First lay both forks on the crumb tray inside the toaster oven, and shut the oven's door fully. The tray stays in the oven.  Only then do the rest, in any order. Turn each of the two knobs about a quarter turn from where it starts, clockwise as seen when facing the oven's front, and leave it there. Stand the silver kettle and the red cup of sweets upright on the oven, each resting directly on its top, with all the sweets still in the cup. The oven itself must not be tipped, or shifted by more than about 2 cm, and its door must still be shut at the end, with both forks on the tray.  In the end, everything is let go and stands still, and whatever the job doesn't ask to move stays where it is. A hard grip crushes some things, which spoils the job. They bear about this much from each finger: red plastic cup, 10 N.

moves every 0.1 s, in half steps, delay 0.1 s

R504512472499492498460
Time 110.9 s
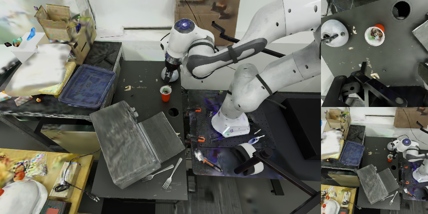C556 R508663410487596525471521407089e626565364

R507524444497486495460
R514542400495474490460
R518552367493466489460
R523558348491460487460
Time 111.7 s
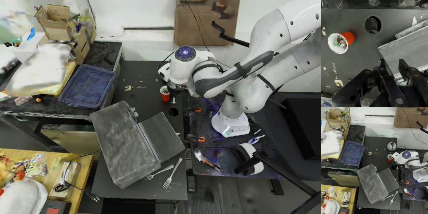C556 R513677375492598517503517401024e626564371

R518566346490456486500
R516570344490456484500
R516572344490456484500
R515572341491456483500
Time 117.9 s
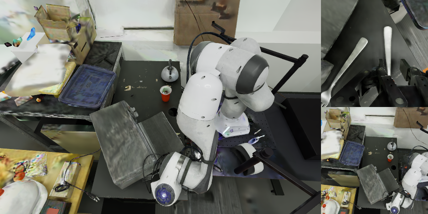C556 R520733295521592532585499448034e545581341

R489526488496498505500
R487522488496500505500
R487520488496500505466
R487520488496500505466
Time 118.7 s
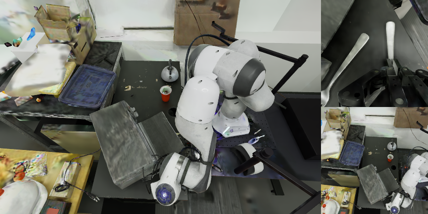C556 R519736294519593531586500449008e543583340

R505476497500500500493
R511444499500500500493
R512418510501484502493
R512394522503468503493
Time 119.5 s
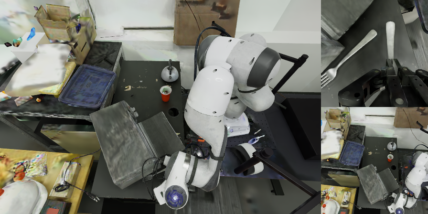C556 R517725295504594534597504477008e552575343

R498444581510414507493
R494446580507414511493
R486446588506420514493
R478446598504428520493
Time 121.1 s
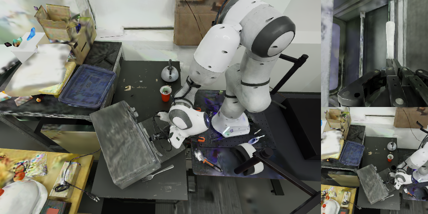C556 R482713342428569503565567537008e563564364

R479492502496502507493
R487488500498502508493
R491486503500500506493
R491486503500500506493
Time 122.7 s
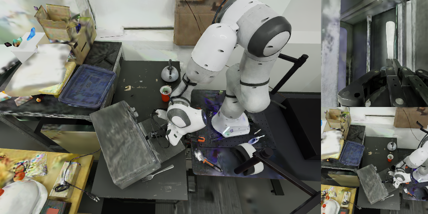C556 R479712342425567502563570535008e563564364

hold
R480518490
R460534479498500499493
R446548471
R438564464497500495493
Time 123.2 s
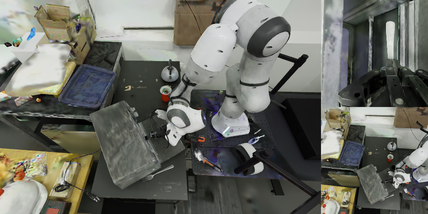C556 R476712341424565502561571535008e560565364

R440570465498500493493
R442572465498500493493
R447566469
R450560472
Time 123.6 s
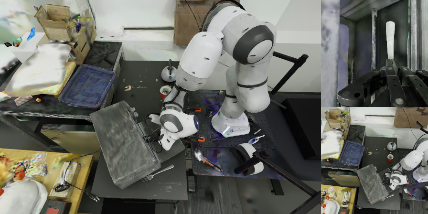C556 R469718337425566501562571534008e552570362

R465546479
R475536486
R486528491
R492522493
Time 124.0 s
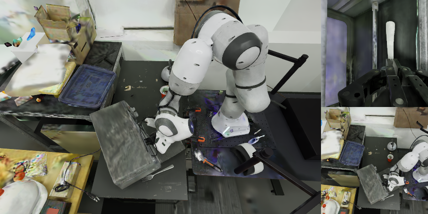C556 R466721335425566500563570533008e547573361

R493520496501500496514
R493518496501500496510
R493518496501500496510
R497516497
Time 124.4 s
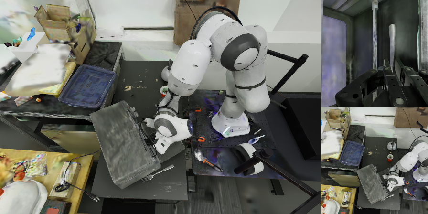C556 R465722334425566500563570533017e546574361

R499512498
R502506501
hold
R502496501
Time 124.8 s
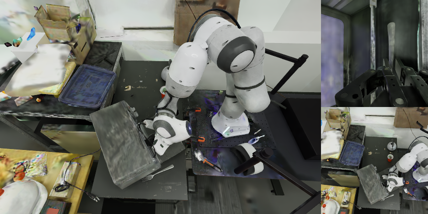C556 R464724334426567501563570534017e544575360

R502496501
R502496501
R502496501
R502496501
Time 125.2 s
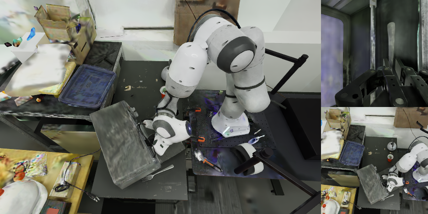C556 R464724334426568501564569534017e544575360

R501496502
R501496502
R501496502
R515486511
R532476518
R544464526
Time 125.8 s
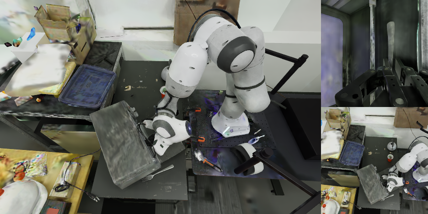C556 R465724334427568501564569534017e546574361

R551454532
R562440536
R572432537
R594434533509502497500
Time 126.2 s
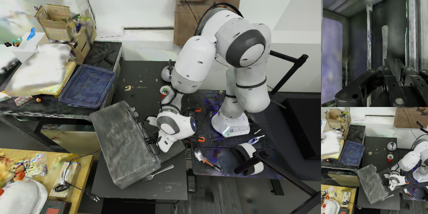C556 R472719338428569501565568534017e553569362

R611438528518506489500
R617452515529504480500
R613464499535500475500
R608476476540480471506
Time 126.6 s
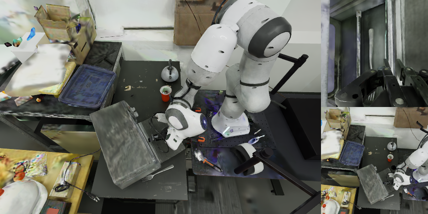C556 R488713339436576512573556539017e565563364

R603484463544462465506
R596492452545446463500
R587496449545436463500
R572506449543428469500
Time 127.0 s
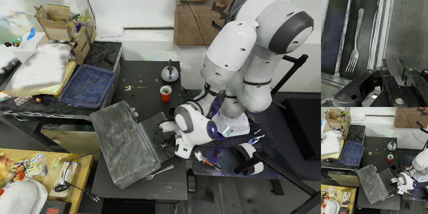C556 R502711330449585515570530565023e573561363

R559516449542422473500
R542530450537416480500
R530544451534412483500
R511562449529408488500
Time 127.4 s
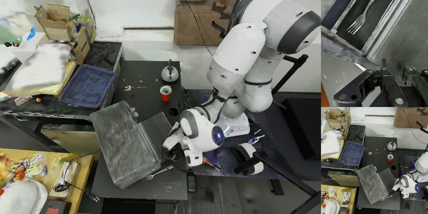C556 R509713320453588510538510592023e573561361

R496574446524404489500
R484584443521404492500
R478590441519404491500
R478586449517416491500
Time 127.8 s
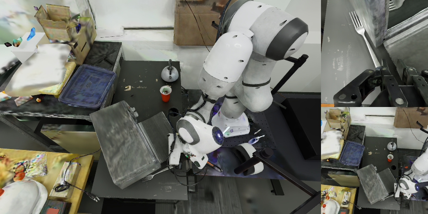C556 R508720311453588496488498599023e563565358

R479580458513428491500
R485560473509454492500
R491542487506474495500
R495526494503488497500
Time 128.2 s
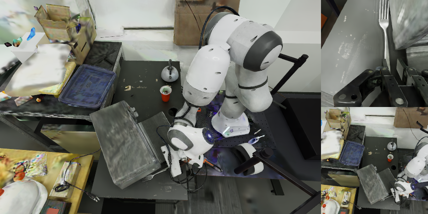C556 R506727306458590489461493592023e553570355

R498516499501494498500
R499512502
R499512504
R501512504
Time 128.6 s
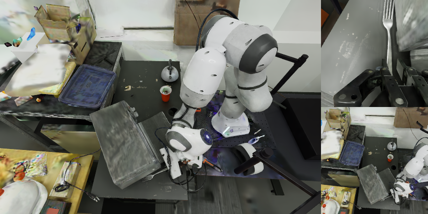C556 R506728306459590488458493590023e551571354

R501510502
R500508500
hold
hold
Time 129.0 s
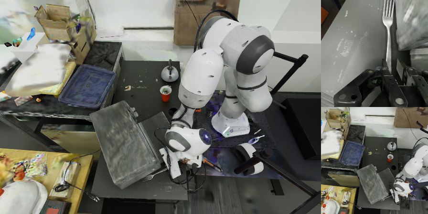C556 R506730306459591488458493590023e550572354

hold
hold
hold
hold
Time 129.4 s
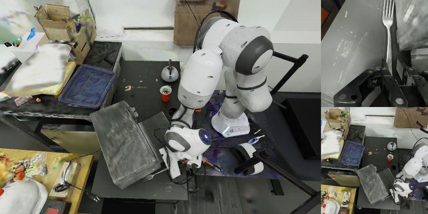C556 R506730306459591488458493591023e550572354

hold
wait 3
R496510499
R490522499
R488530498
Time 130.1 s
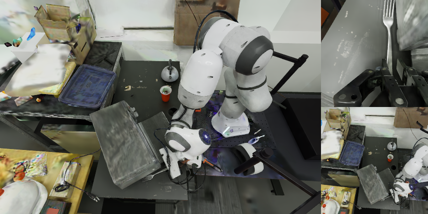C556 R506730306459590487458494591023e549573354

R486536498
R485536500
R485536500
R487528500
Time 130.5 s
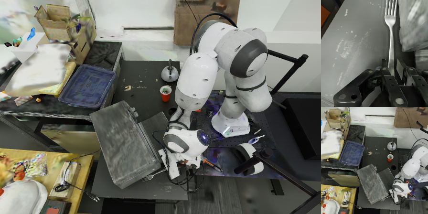C556 R505734306461591487458495590023e546575353

R489520501
R489514501
R489508501
R493506502501500502477
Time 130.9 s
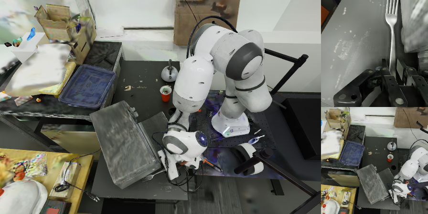C556 R504736305460591487458494591023e544577353

R495504503501500502477
R497502503502500501480
R499502502502500501488
R501502502502500501489
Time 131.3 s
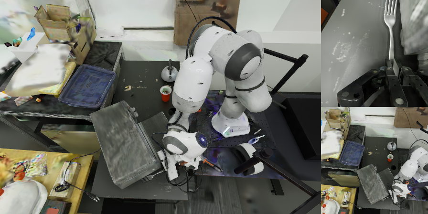C556 R503736305459590487458494591010e544577353

R503504503502500501490
R519502493
R534500483
R558490482501500498491
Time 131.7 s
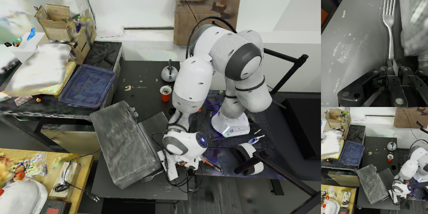C556 R503735304458590487458493591006e544577352

R580482485500500494493
R605456499500498494500
R615428512497500495500
R500500500500500500500
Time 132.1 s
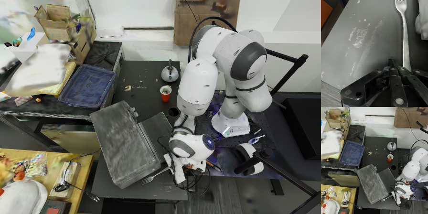C556 R516735302463592486456496590000e547576351

R500500500500500500500
R484512499
R498514501
R499508502
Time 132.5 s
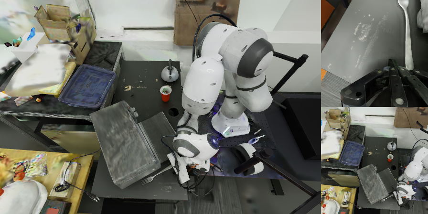C556 R517735301462592486457496590000e549574351

R498502501
R496498501
R496498501
hold
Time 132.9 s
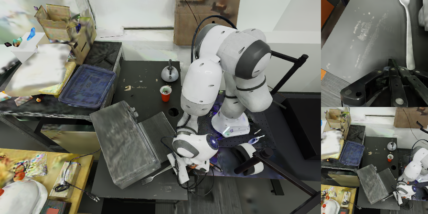C556 R516735302463592487457496590000e548575351

hold
hold
hold
hold
R489490503501498498522
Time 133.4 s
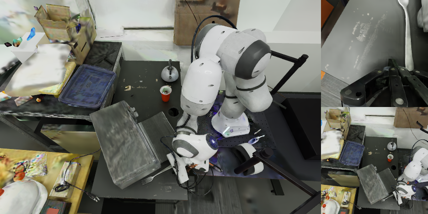C556 R516735302462592487457495590000e548575351

R474480509501496498522
R457482516499494498519
R445484523499492498510
R444488525499490498500
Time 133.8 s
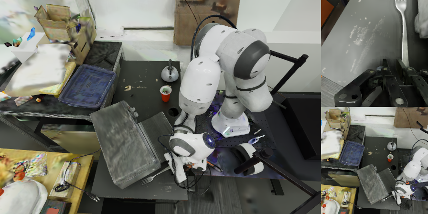C556 R511734303463592486454495589022e547575352

R448494526499490496500
R468498517499492496500
R485502508499496496500
R498506501
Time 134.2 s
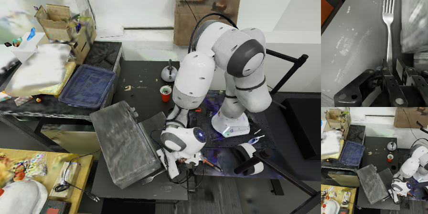C556 R504733307463592484451495587022e546575354

R505506497
R505504497
R505504497
R502502499
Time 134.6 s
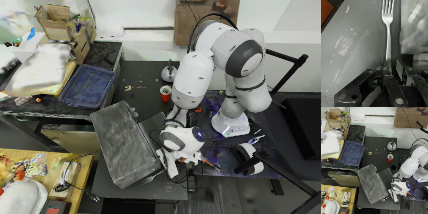C556 R504733306464592484450496587022e545576355

hold
hold
hold
hold
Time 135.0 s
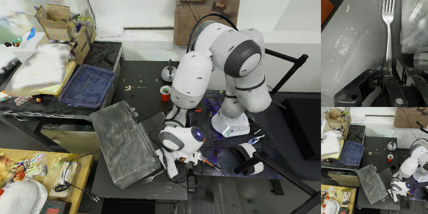C556 R504733307465592484450496587022e545576355

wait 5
R498506499
R498510499
R499516498500498500500
R497520497
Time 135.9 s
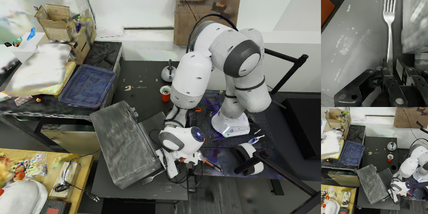C556 R505734306466593484450497587022e544577355

R495522496
R492524498
R492518498
R492512498
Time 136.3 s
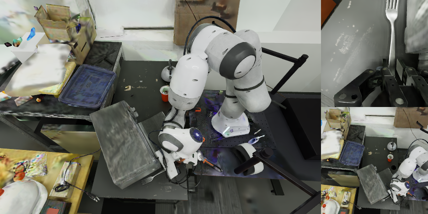C556 R505737306467593483449498586022e542578355

R492508500499502504493
R500500500500500500493
R500500500500500500495
hold
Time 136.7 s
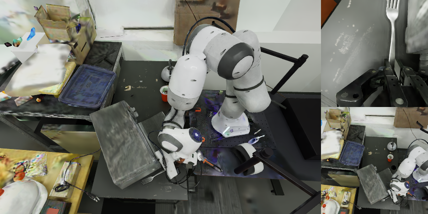C556 R505737306468593483449498586015e541579355

hold
R508500494
R515500486498500499500
R523500480
R528502475496500501500
R534502477
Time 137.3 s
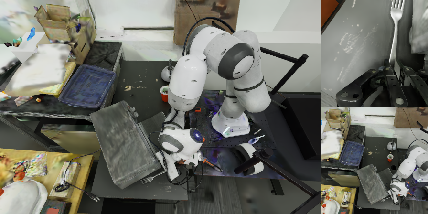C556 R507736303468593481447499585015e541579355

R538502478498506501500
R541502483499512504500
R545502484499516504500
R548502486501520504500
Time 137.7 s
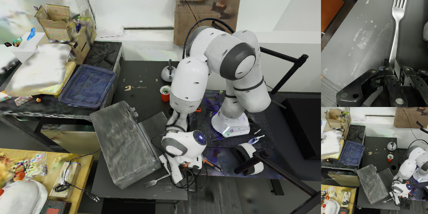C556 R512737299470593480448502585015e542579354

R555502485501520504500
R559502487503520503500
R560502489503520503500
R545502497503516503500
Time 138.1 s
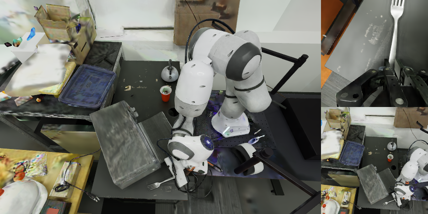C556 R518737295469593482454502589015e544578352

R532502506503512505500
R517502512503510505500
R512502514503508505500
R510502514503508505517
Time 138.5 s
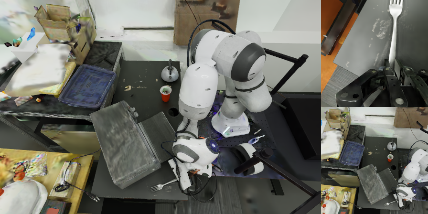C556 R521737294468593482456502590015e545577350

R510502514503508505517
R506482514503508503514
R496460513503508503506
R463450503504514501500
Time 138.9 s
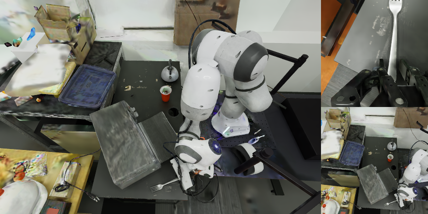C556 R523736295468593485460501592032e547576349

R430444491501520502500
R418446481500520500500
R418452475498516499500
R441464476496508499500
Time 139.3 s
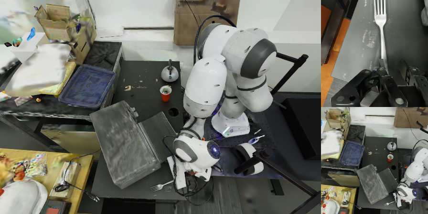C556 R514731295465593492474498596032e550574350

R463476478
R481484482496494499500
R486486483496492499500
R486486483496492499500
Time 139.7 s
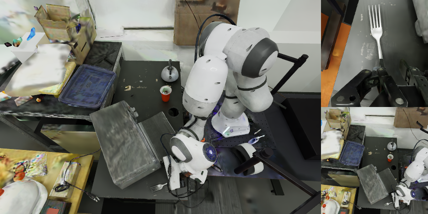C556 R512729294465593493477498597032e551573350

R486486485496494499500
R485488487498494499500
R488490492
R495494494
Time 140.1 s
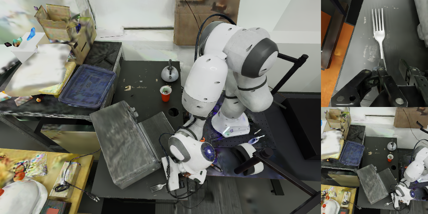C556 R510728293465593491474500597032e551573350

hold
hold
hold
hold
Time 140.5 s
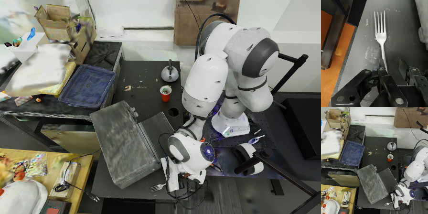C556 R510728292465593491473500596032e551573350

R501502504
R501502504
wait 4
R494510494504494501500
R483518486510486503500
R475524478511482504500
R467532471513480504500
R472530475511486504500
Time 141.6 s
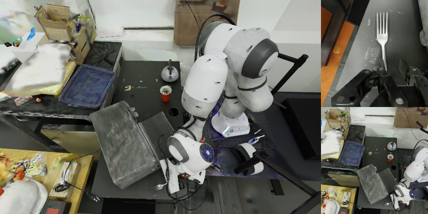C556 R508728291465593491466496594032e550574350

R479528481508492502500
R485532489506498502500
R488536492
R489542495
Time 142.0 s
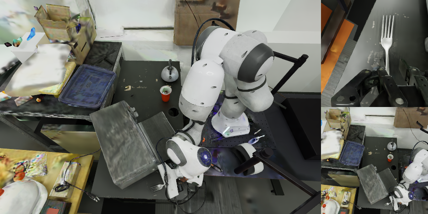C556 R507731289465594492463494593032e548576348

R490546493
R488538492
R488528490
R486520490
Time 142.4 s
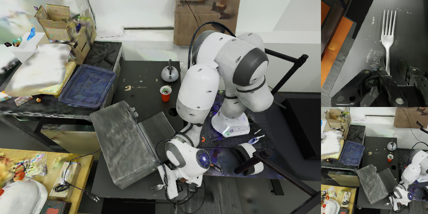C556 R507735290466594493462493592032e545578347

R486514490
R488512490498502506468
R488512490498502506468
R492512491499502504471
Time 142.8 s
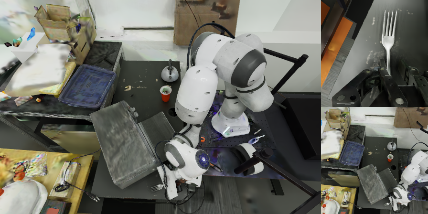C556 R506735289465593493462492592019e545579346

R496510493499502502480
R497506495500502500490
R501504498500500500494
R508472502500500500494
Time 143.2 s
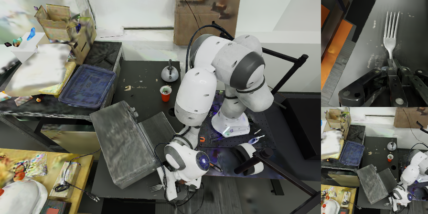C556 R505736288464593493463492592006e544579346

R513440504500500500494
R524416505500518500494
R533394508497532503494
R541400515496550507494
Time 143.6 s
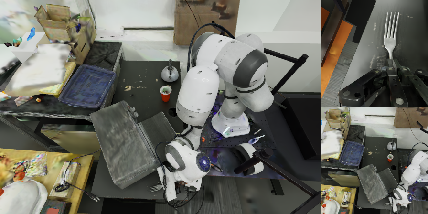C556 R506731286465594495471495596006e548577346

R544418526497564510494
R547438531497574510494
R547452531495580509494
R543458530493582508494
